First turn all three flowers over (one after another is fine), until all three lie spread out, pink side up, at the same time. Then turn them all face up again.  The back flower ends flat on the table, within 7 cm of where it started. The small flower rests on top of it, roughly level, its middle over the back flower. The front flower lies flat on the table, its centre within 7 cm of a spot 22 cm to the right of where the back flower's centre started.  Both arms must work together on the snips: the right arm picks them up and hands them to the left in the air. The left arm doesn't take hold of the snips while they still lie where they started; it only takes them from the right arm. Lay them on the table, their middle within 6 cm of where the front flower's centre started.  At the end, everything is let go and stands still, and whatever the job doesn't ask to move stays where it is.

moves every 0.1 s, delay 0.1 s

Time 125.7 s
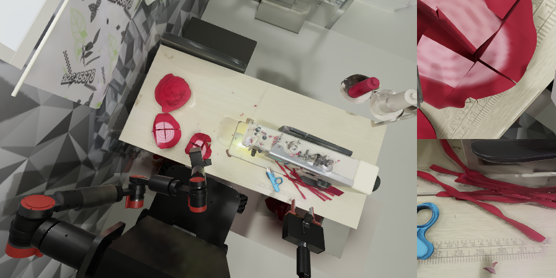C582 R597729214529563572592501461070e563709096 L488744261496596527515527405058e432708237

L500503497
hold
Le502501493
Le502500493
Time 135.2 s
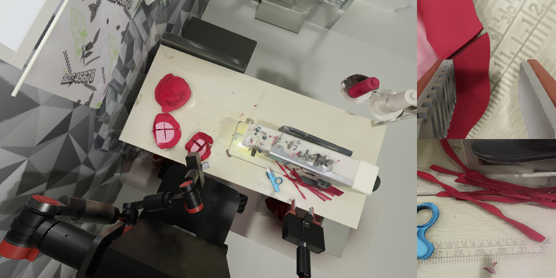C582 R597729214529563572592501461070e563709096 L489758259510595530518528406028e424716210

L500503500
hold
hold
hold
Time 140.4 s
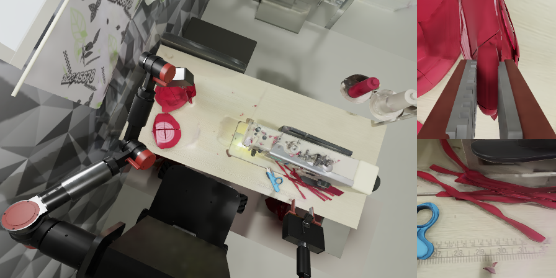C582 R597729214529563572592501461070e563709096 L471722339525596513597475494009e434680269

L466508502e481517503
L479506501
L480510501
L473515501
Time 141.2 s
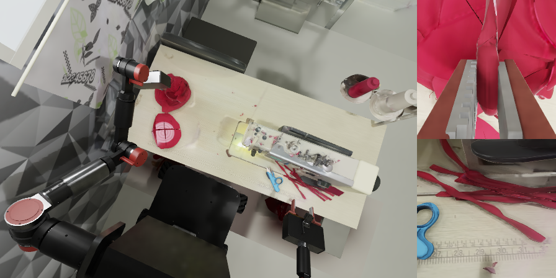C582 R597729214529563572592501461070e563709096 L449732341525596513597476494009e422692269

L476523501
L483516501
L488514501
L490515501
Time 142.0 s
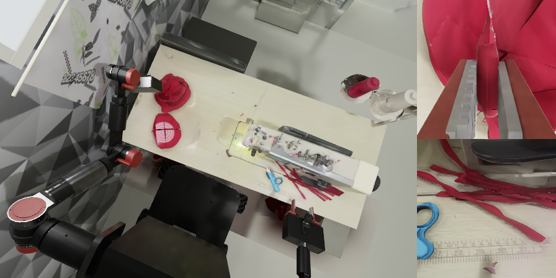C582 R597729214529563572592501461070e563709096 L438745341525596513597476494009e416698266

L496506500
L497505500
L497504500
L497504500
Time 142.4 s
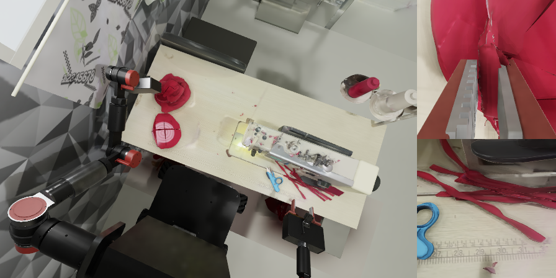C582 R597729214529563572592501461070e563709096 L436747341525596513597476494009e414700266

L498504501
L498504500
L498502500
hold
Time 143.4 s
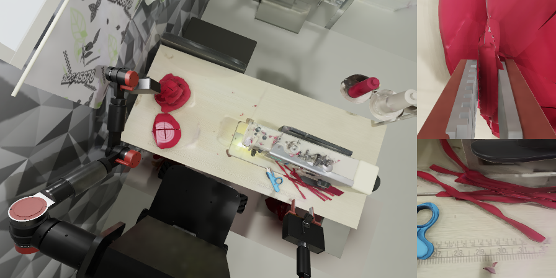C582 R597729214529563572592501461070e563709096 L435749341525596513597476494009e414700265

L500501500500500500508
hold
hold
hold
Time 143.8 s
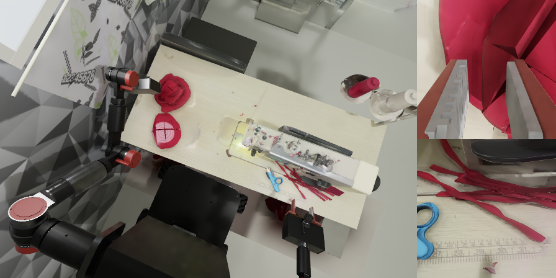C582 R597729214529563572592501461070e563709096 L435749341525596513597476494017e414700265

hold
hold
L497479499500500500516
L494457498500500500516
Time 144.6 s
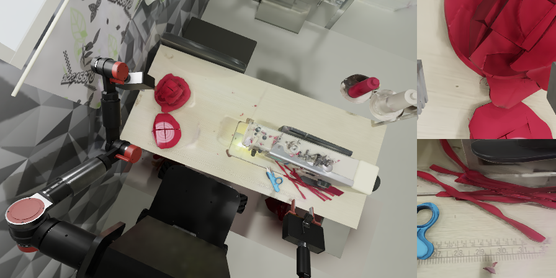C582 R597729214529563572592501461070e563709096 L434729339525596512597476494056e416694270

hold
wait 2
L501499500e500501500
L506497499501501501500e499501500
L513494498502503502500e498501501
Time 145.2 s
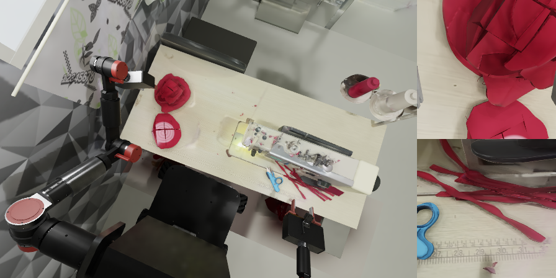C582 R597729214529563572592501461070e563709096 L434728339524596513597476494058e416693271

L520492496503506503500e497501502
L526492493503507503500e496501502
L530494488502508504500e495501503
L532496482502510506500e495501503
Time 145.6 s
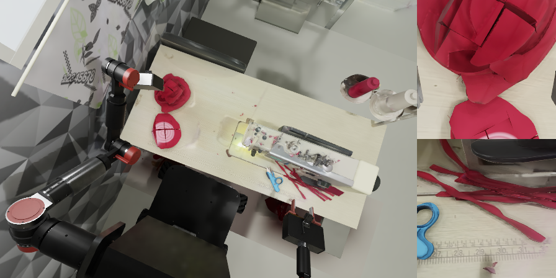C582 R597729214529563572592501461070e563709096 L444725336521597514597481485058e415694271

L533500476502511507500e495501503
L533505469501511507500e496502502
L531509463500512508500e496502502
L526514458499512509500e496502502
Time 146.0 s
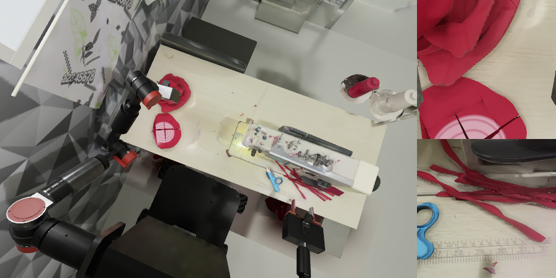C582 R597729214529563572592501461070e563709096 L459725325513598514595491469058e413695272

L520518455499512509500e496502501
L514520454499512509500e497503500
L508521455498511510500e498502500
L503521457498509510500e498501500
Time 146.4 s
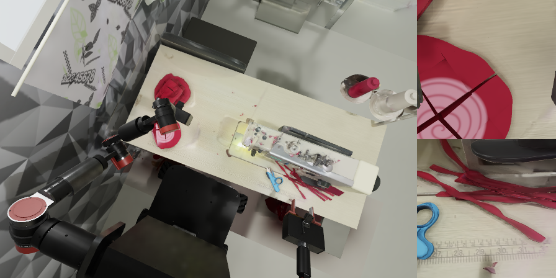C582 R597729214529563572592501461070e563709096 L467733305502599511588503453058e412695273

L498519462498508508500e498502500
L496517469498506507500e498502499
L496513477499504506500e499501500
L497507487500503503500e499501500
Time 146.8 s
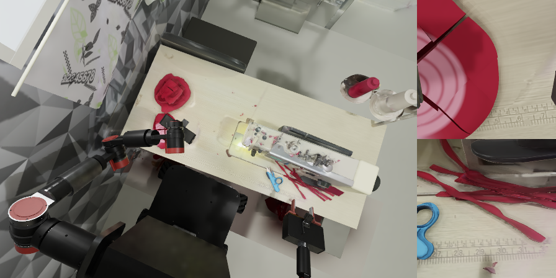C582 R597729214529563572592501461070e563709096 L467741290491599508582512444058e411696273

L498502496e499501500
hold
hold
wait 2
L494513494500500500483
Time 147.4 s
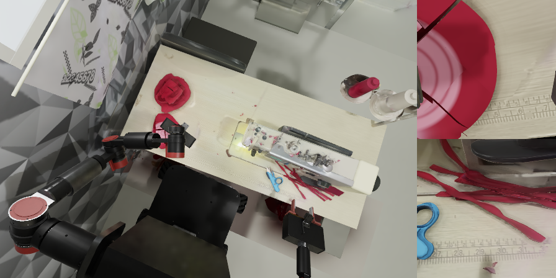C582 R597729214529563572592501461070e563709096 L466742288489599509580514442058e411697272

L490524490500500500483
L490524490499500501491
L494513494e498515484
L496511496500500500489e500516482
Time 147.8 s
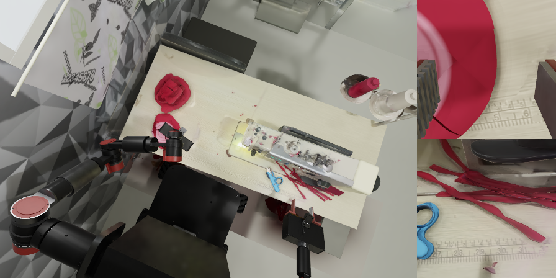C582 R597729214529563572592501461070e563709096 L462750285488599508580514442043e407701270

L497514496500499500490
L497513497500500500495
L498510497
L498509498e500509488
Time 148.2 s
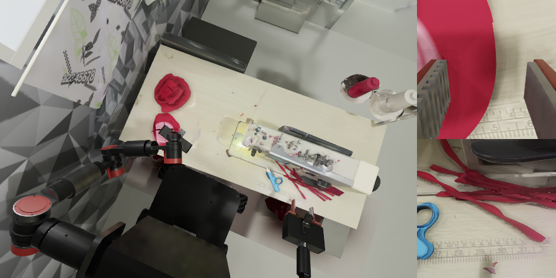C582 R597729214529563572592501461070e563709096 L462755283489599508581513442033e406706265

L498507499e502509486
L499505498
L499505498
L499505499
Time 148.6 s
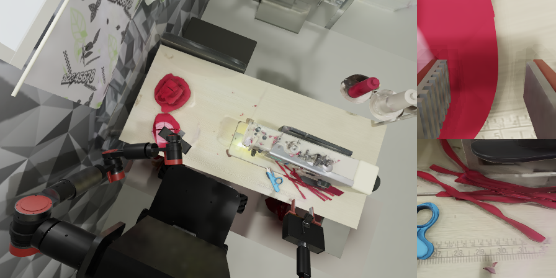C582 R597729214529563572592501461070e563709096 L461757283489599508580514442033e405708261

L499504499
L499504499e503506490
L500503499e504505490
hold
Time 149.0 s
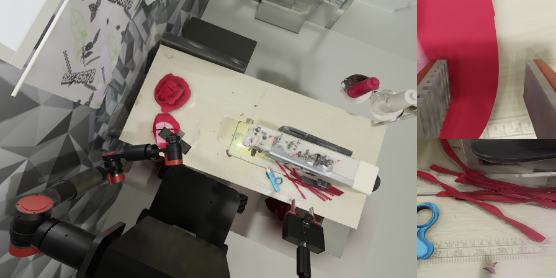C582 R597729214529563572592501461070e563709096 L460759282489599508580514442033e405710259

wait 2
L500500501
L500501501
L500502500
L500502500
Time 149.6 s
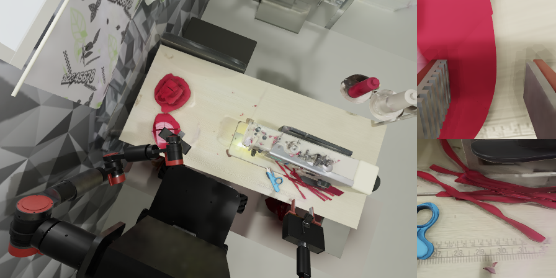C582 R597729214529563572592501461070e563709096 L460760282489599508580514442033e406710258

L500502501e503504493
L500503501e503504492
L501502499
L500500500
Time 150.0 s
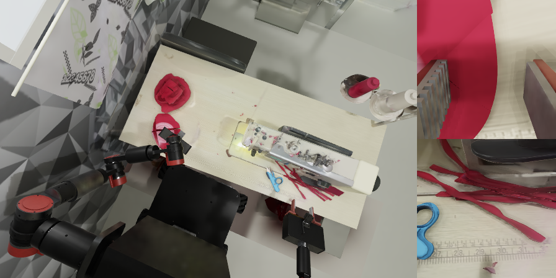C582 R597729214529563572592501461070e563709096 L460760283489599508580514442033e406711257

L500500500
L500499500
hold
L500500500500500500467
L500500500500500500467
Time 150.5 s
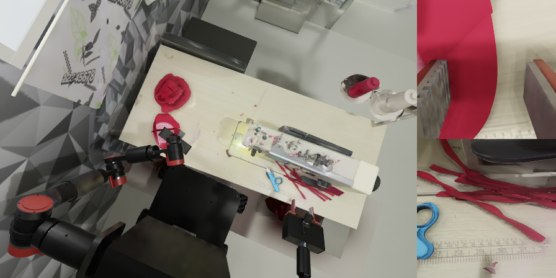C582 R597729214529563572592501461070e563709096 L460760283489599509580514442028e407711256

L500500500500500500478
L500500500500500500489
L500500500500500500492
L500500500500500500492
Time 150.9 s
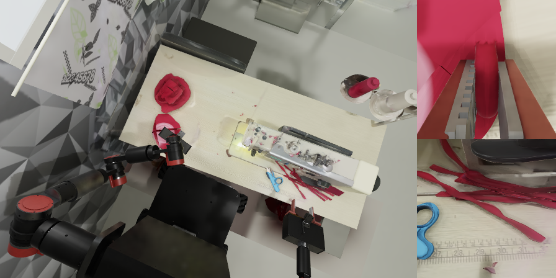C582 R597729214529563572592501461070e563709096 L460760283489599509581514442009e407711256

L500500500500500500492
L503477497500493500492
L507454494500487500492
L510447494500487499492
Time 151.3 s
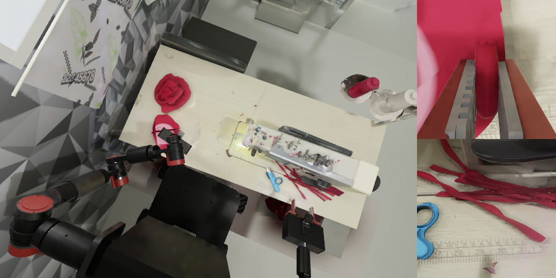C582 R597729214529563572592501461070e563709096 L461754281487599507584514448009e410710256

L509447494500487499492
L503452500501488500492
L498458506501489500492
L492467510500490500492
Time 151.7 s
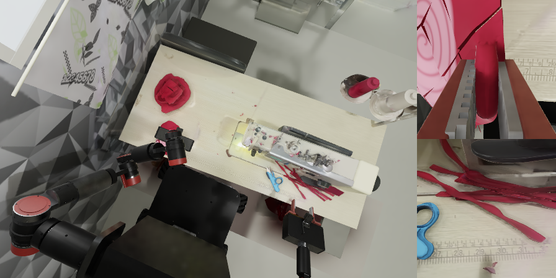C582 R597729214529563572592501461070e563709096 L463732281487599505593514466009e422703258

L487474514500491500492
L488476516500491499492
L491476517500491499492e499485518
L507486517500492498492e501484516
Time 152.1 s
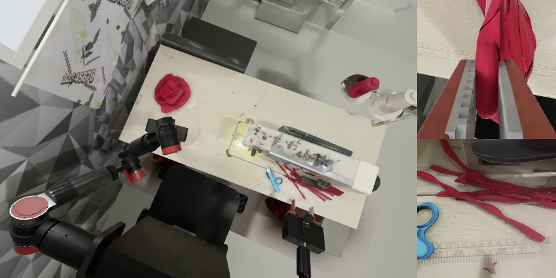C582 R597729214529563572592501461070e563709096 L458719287487599503597513482009e426697263

L522495517500494496492
L527497516500494495492
L528498516500494495492
L527498516500494496492
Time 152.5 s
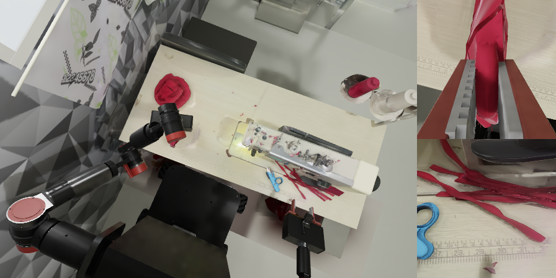C582 R597729214529563572592501461070e563709096 L466718294492600502599508490009e428691267

L527498516500494496492
L528498516500495495492
L528498516500495495492
L528498515500494496492
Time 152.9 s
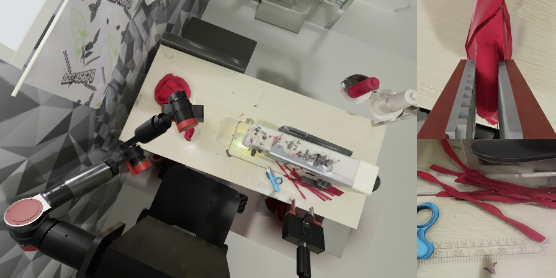C582 R597729214529563572592501461070e563709096 L478718301499600501600501499009e433684269

L528498515500494496492
L528498516501494495492
L527498516501494495492
L528498515501495492492
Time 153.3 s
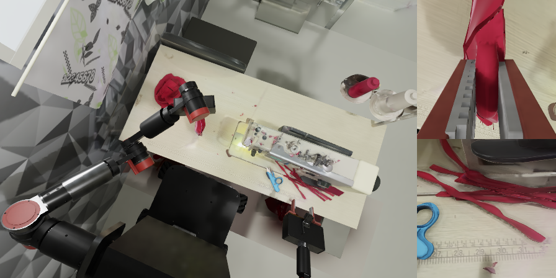C582 R597729214529563572592501461070e563709096 L490718308506600501600494508009e437677270

L529497516502495489492
L528498516503494488492
L528498515504494487492
L528499514503495486492
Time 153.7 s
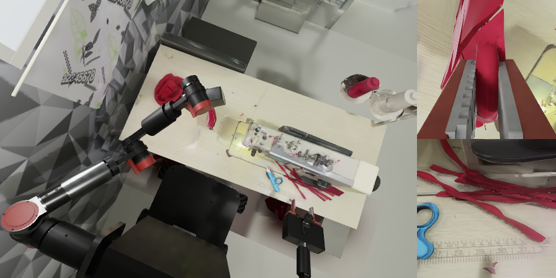C582 R597729214529563572592501461070e563709096 L503717314522597506596477516009e438675270

L528499515503495486492
L528499515504494487492
L528499515503494487492
L529499515503494486492
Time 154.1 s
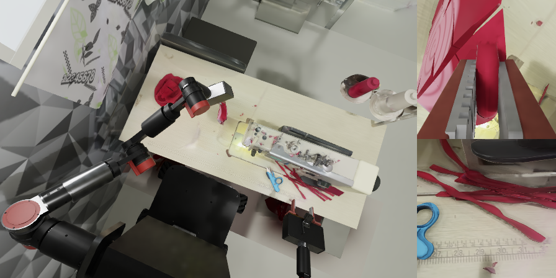C582 R597729214529563572592501461070e563709096 L516716321541590513588457522009e437678268

L528499515504494486492
L527500514503495487492
L528499515503495487492e498506497
L514509508502496493492
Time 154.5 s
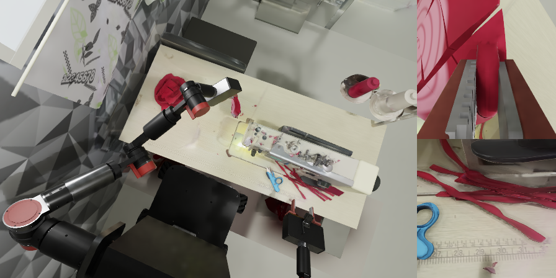C582 R597729214529563572592501461070e563709096 L530715329560577523572436527009e437682266

L499521501500498499492
L483516494496499507492
L470507489494499514492
L481501493497500510492
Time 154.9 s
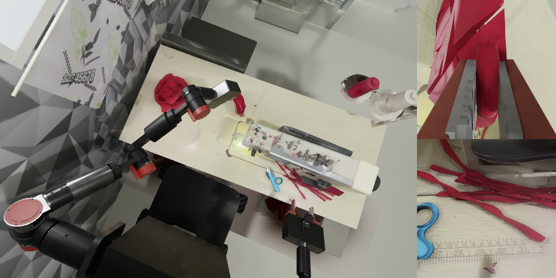C582 R597729214529563572592501461070e563709096 L525722326554582521576442531009e436684265

L481503493497500509492
L472507489495500512492
L476506491496500510492
L477509491496500509492
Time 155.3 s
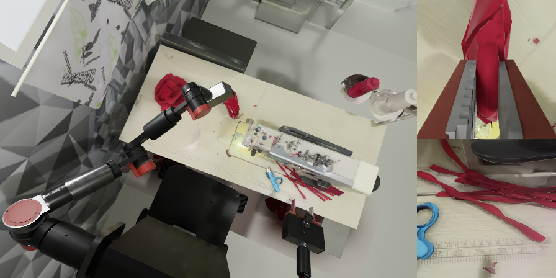C582 R597729214529563572592501461070e563709096 L515724322540590515584457534009e436682267

L473515489496500511492
L472516490496500511492
L474518490497500507492
L476521491499500503492
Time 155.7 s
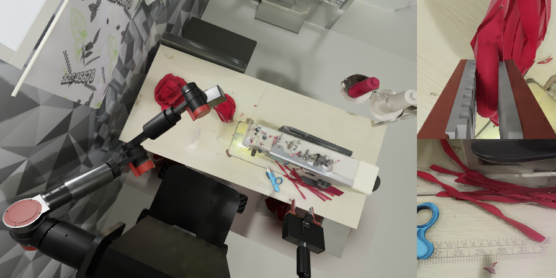C582 R597729214529563572592501461070e563709096 L504730318527596510589472536009e435683267

L476524490499500503492
L484517493
L486518495
L482524494
